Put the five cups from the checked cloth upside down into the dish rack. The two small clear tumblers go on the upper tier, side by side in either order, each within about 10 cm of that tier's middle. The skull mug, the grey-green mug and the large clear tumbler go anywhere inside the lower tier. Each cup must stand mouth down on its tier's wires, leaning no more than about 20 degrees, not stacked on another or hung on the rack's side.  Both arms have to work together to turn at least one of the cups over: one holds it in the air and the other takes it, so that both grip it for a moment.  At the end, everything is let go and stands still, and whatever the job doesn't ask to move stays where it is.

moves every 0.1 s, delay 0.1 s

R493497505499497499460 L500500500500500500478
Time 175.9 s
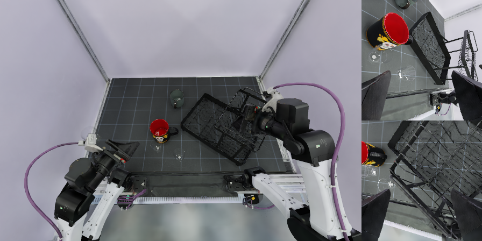C560 R560637323470563571594534509090 L447648308537526589558419499090

R485495510499494498460 L500500500500500500478
R473492517498490497461 L500499500500500500484
R465487523499487497488
R474485520501492498492
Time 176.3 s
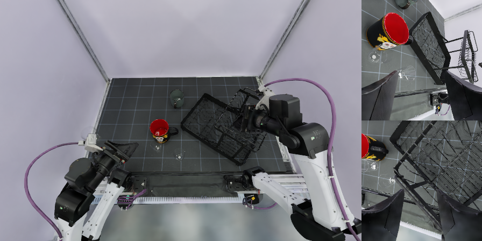C560 R554638325466567566593532516044 L447648308537526589558419499068

R472485520502492499500
R469484519504492498500
R463481520505490499500
R458484521505490499500 L500498500
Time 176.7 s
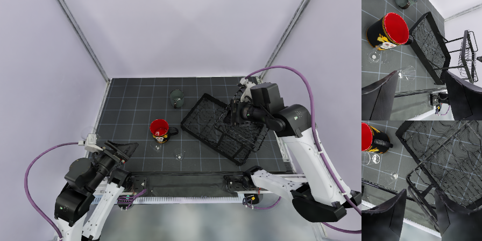C560 R545638331462573557592529525040 L447648308537526589558419499068

R457488521504491498500
R456489519504491498500 L500498500
R454490516505491499500 L500498501
R454492514506492499500 L500497501
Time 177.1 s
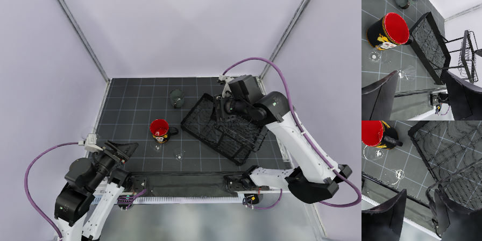C560 R530639335458577549589524538040 L447648308537526589559419499068

R454494512506493499500 L500497500
R452494510506494500500 L500496500
R452496510506495500500 L500496499
R452497508506495501500 L499496499
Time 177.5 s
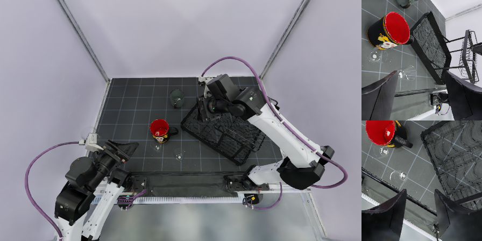C560 R517642336458579544586519547040 L447648309537527589559419500068

R452498506506496501500 L499496500
R452499505507497501500 L499496500
R452500504507497502500 L500497500502500499500
R452502504507498502500
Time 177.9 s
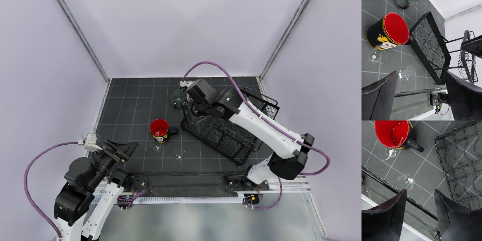C560 R503647335458581542582515555040 L447647308538526589559419499068

R452503504507498503500
R452504505507499503500
R452505504508499503500
R452506505508499503500
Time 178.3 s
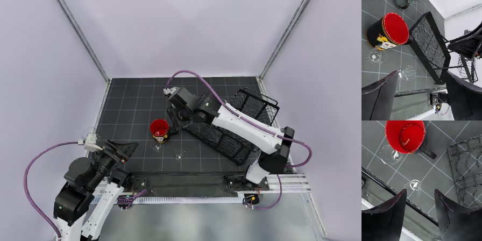C560 R491653333459581541580511560040 L447647308538526589559419499068

R452506505508499504500
R452507507507499504500 L500499500
R452509509507499504500
R453509510507499504500 L500500501
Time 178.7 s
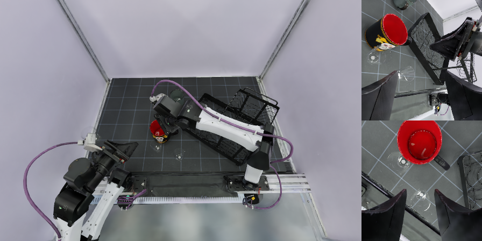C560 R480660333459581541577507563040 L447647308538525589558419498068

R454512512507499504500
R457512512506498503500
R460510513506498503500
R467504512506499504500
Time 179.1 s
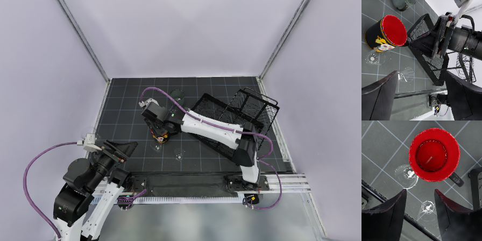C560 R468670335460582541576505565040 L447646309537524590558418498068

R474502511506498503500
R479500509506498503500
R480498510506498503500
R481499509505498503500
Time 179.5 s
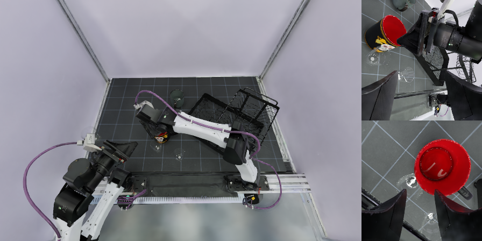C560 R463674336460582542575503566040 L447646309537524590558418498068

R483498508505498502500
R484497507505498503500
R485496506505498503500
R485495506505498503500
